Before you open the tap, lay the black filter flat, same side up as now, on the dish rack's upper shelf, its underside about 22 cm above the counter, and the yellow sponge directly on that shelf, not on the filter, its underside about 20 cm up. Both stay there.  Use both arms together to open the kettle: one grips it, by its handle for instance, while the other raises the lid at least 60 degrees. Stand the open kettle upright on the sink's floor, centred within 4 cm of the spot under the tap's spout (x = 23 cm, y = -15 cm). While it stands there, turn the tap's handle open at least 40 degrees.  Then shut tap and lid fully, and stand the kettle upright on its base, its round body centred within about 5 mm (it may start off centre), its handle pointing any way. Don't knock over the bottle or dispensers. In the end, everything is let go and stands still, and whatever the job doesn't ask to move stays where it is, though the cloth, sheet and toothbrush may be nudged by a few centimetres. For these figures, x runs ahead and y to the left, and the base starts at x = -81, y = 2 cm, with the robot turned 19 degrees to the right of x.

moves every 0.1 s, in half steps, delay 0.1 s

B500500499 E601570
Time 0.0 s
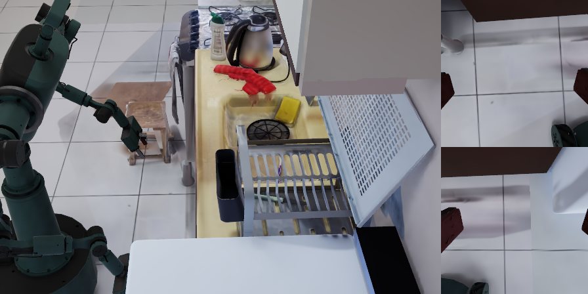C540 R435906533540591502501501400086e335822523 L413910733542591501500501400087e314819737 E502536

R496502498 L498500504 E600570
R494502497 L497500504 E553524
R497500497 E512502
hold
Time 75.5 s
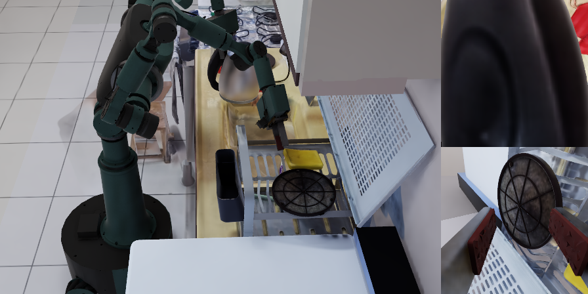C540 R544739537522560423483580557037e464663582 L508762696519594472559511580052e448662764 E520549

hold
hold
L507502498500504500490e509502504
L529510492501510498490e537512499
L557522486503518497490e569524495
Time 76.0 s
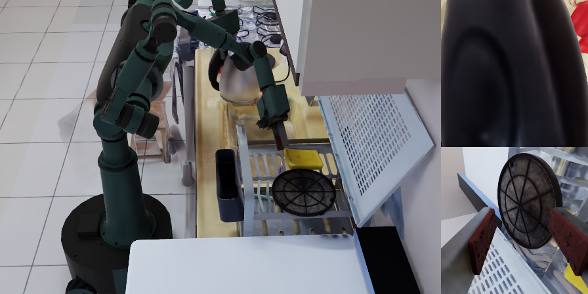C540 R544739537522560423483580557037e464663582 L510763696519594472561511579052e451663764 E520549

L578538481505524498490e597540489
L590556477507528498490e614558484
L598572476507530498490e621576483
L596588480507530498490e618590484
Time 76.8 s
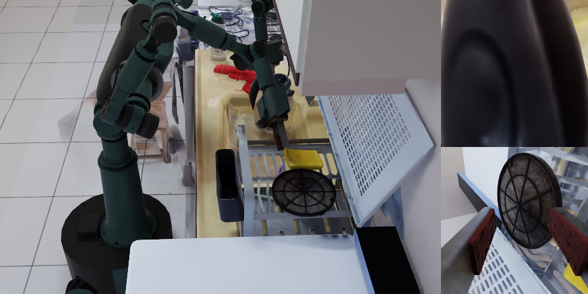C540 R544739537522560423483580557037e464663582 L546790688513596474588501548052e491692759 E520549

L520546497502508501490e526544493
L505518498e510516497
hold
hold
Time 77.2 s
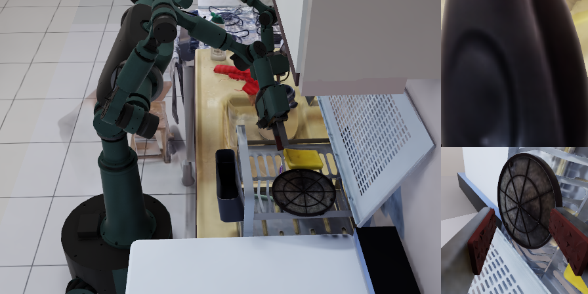C540 R544739537522560423483580557037e464663582 L550798687511596475590501544052e497701757 E520549

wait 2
R508506518504490501500e496498500
R530524565510464508500e486494499
R548538624516434515500e477492498
R548540669517416517500e469488497
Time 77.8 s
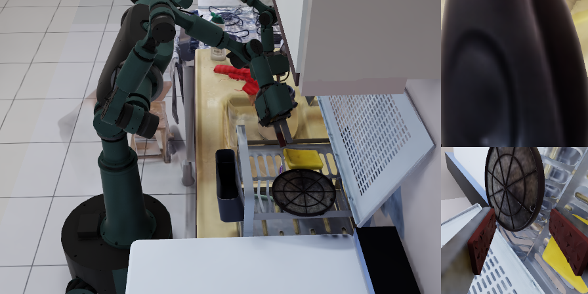C540 R549743548534565432468576557037e462662581 L550798687511596475590501544052e497701757 E520549

R535532685514414514500e469490497
R515520665510426508500e472492495
R505510609507452503500e480494496
R499502540502482501500e492498499
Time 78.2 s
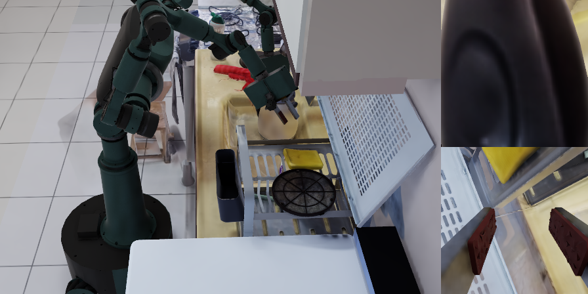C540 R555749583558574466434567534037e456660581 L550798687511596475590501544052e497701757 E520549

R500500506
hold
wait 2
R501504503502498501500e503500497
R509514516503490503500e512502496
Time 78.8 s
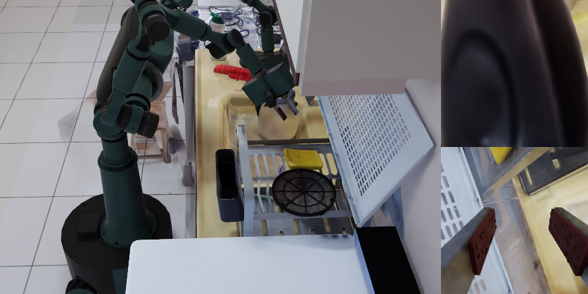C540 R555749586559574469432567531037e456660580 L550798687511596475590501544052e497701757 E520549

R517528533502478507500e523504496
R522542547503468510500e534508494
R525554561507462509500e542510493
R525562574507454509500e550514492
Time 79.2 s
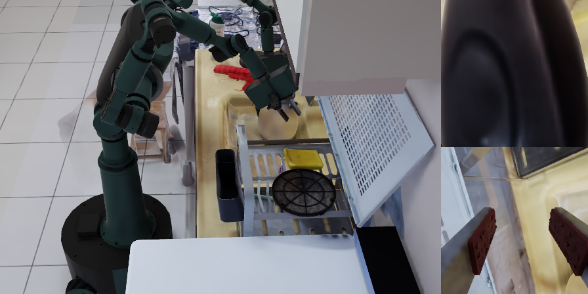C540 R559756594560578482424562518037e461661579 L550798687511596475590501544052e497701757 E520549

R524564582508448507500e556518488
R520566592513444505500e561524487
R516564596514442503500e565528487
R512558597514442497500e567532488
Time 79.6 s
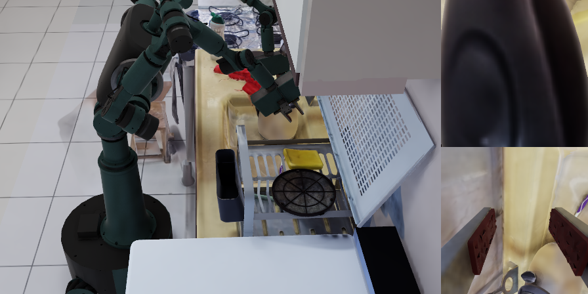C540 R563768611558581509419559492037e471664577 L550798687511596475590501544052e497701757 E520549

R506550595516442491500e566536485
R500540592518444488500e564540484
R495532584519450484500e563544482
R496524576524456482500e560546485
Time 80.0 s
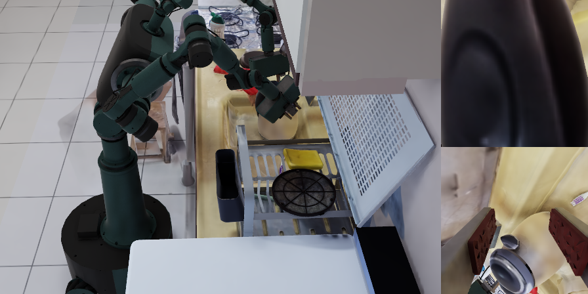C540 R565780634550573546436567462037e487673574 L550798687511596475590501544052e497701757 E520549

R494518564522460476500e554546487
R492510553521466474500e548546487
R494502543520472476500e542544486
R495498535518478477500e537540489
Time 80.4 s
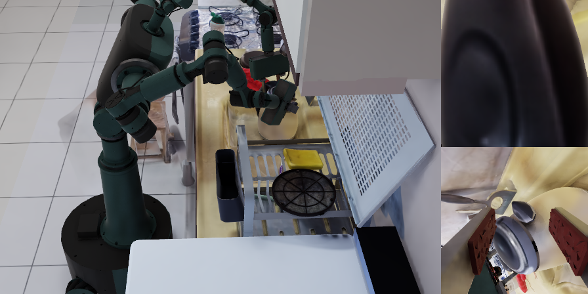C540 R563782648545554571463583460037e498683571 L550798687511596475590501544052e497701757 E520549

R495496524515484478500e530534490
R496496516511488483500e522528494
R498496510509492488500e517522496
R500498506505496491500e510514497
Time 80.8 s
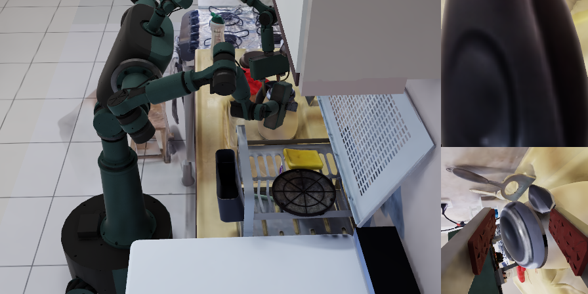C540 R562782653543541581479591464037e504689569 L550798687511596475590501544052e497701757 E520549

Re504506500
hold
hold
hold
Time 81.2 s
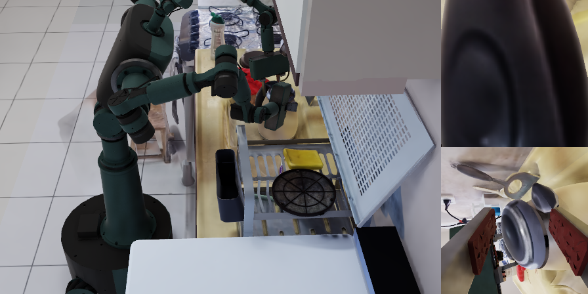C540 R562782653542538582483592466037e505691569 L550798687511596475590501544052e497701757 E520549

hold
R501506509500500500463
R503512519500500500463
R504514523500500500479
R506514524
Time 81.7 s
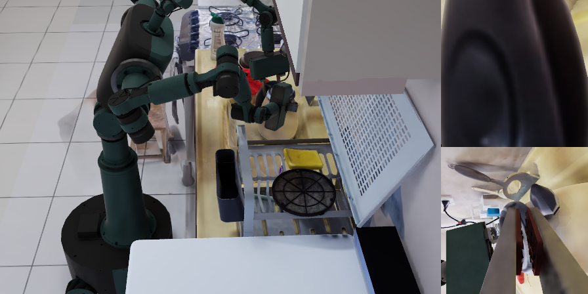C540 R563783655543538582483592466002e506693571 L550798687511596475590501544052e497701757 E520549

R504514523
R503514525
R504512519
R497506518
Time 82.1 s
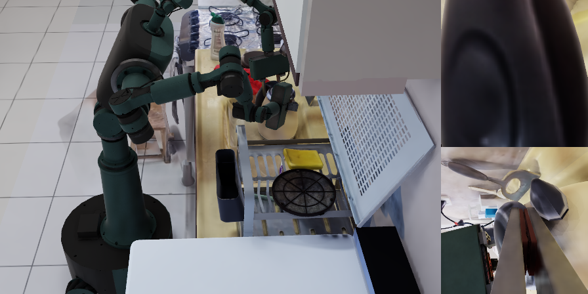C540 R564786660543538582483593466000e508695575 L550798687511596475590501544052e497701757 E520549

R493502523
R493490517
R498476506
R499470504
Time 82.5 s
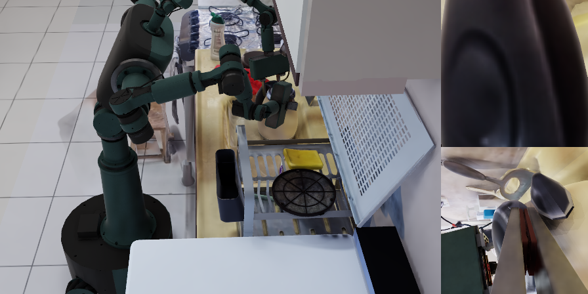C540 R564786663544539581483592466000e508695577 L550799688511596476590501544052e497701757 E520549

R496470505
R497478503
R497478507
R496474511
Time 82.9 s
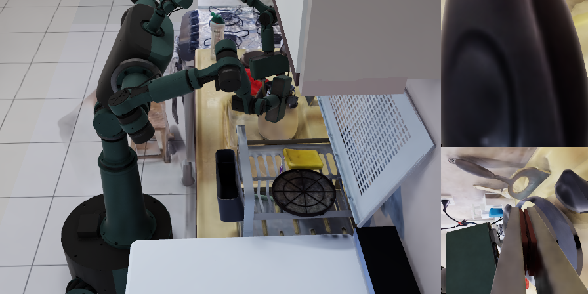C540 R564781663544538581483592466000e505691577 L550799688511596476590501544052e497701757 E520549

R493472512
R493474512
R494480509
R493482512
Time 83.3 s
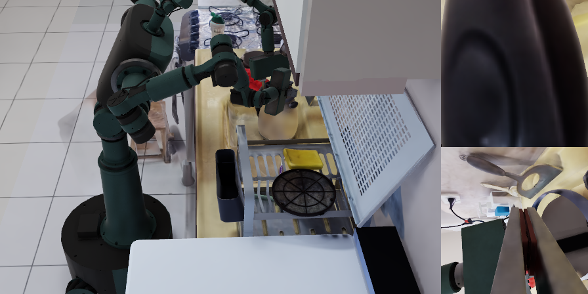C540 R563775666544537582484593466000e502688577 L551799688511596475590501544052e497701757 E520549

R492480516
R489480517
R489480517
R493484512
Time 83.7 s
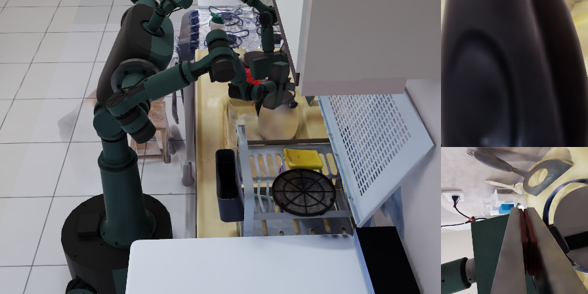C540 R561770669544537582484593467000e500685579 L550799688511596475590501544052e497701757 E520549

R492488514
R491488518
R490490520
R492490516
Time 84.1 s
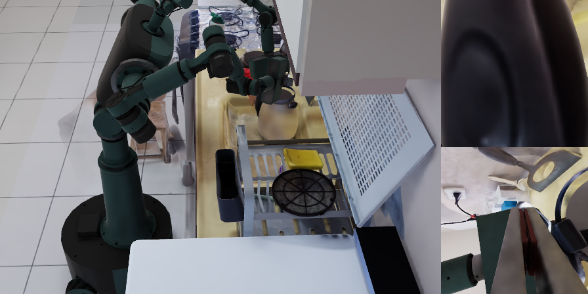C540 R559768673543537582484593466000e498683581 L550799687511596475590501544052e497701757 E520549

R492490514
R492492514
R494494510
R501488498
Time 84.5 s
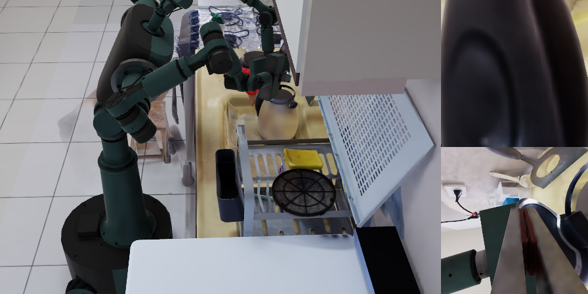C540 R558766676543537582483593466000e496682583 L550799687511596475590501543052e497701757 E520549

R507482488
R510478485
R508478484
R507482488
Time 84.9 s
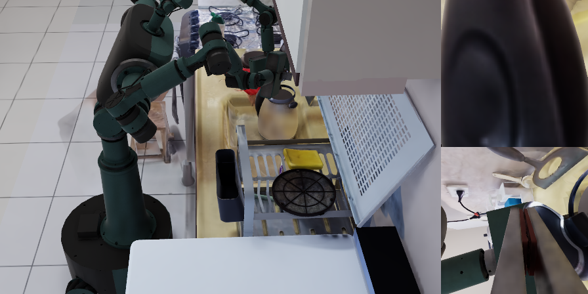C540 R559763674543538582483593466000e496681580 L550799687511596475590501544052e497701757 E520549

R505490493
R501496498
hold
hold
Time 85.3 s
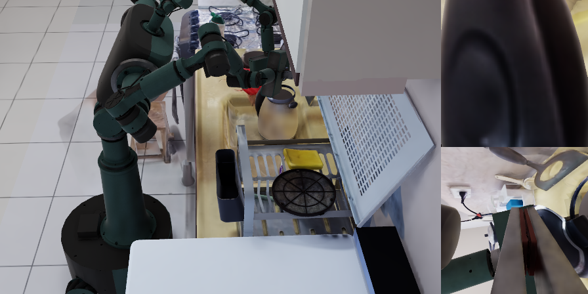C540 R559761672543538582483593466000e495680578 L550799687511596475590501544052e497701757 E520549

hold
R517500496497506501500e494496510
R558494484490524505500e477486538
R594476472485542505500e456474569
R607448469490550505500e438474587
R593426476497552503500e432478592
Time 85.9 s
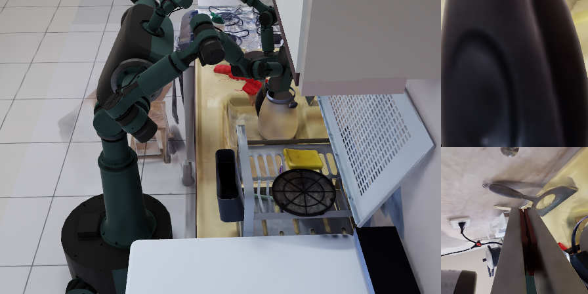C540 R574758668558545567471589465000e489676587 L550799687511596475590501543052e497701757 E520549

R565420487500542500500e438486577
R534444496503526499500e458494546
R510476502501508498500e482498519
R499496502
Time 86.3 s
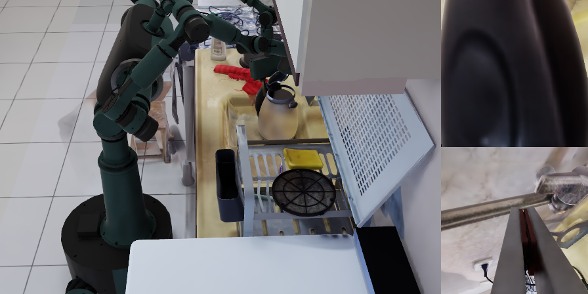C540 R587744665574545550463589474000e478674601 L550799687511596475590501543052e497701757 E520549

hold
hold
hold
R509500499 L503506497502502501490
R517502500 L506514496
